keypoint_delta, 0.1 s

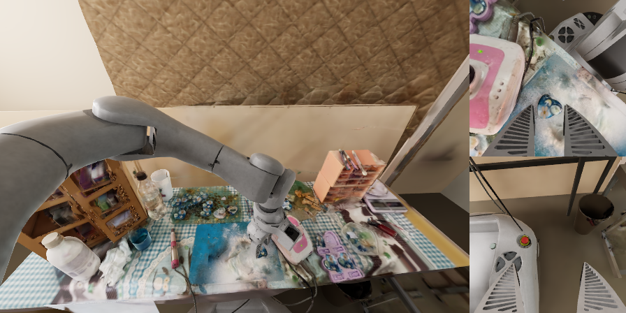R 367 816 -28, -2 87 49, 100 3 -2, 119. L 93 587 270, 1 100 0, -70 1 -71, 53. Base. Camera 618, 0 58 81, 100 0 0

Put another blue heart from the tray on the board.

R500500500 L490488505502499502493500498 B500500500
